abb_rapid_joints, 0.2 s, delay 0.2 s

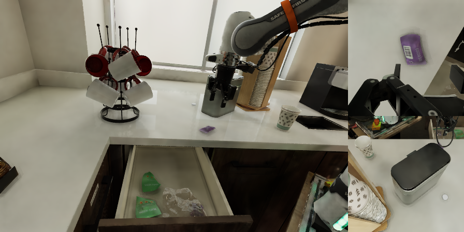R joints 9 -6 -7 -132 -3 129 -70, 509 12 147, 3 -2 -100, -96 29 -4, 73. Camera 167 660 394, 61 -67 -43, -70 -71 11
MoveAbsJ [9.2,-5.6,-7.4,-131.8,-3.0,129.1,-70.0], vmax, fine, tool0;
g_MoveTo 72.5;

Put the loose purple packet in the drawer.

MoveAbsJ [8.9,1.2,-7.8,-129.8,-0.2,132.0,-75.4], vmax, fine, tool0;
g_MoveTo 72.1;
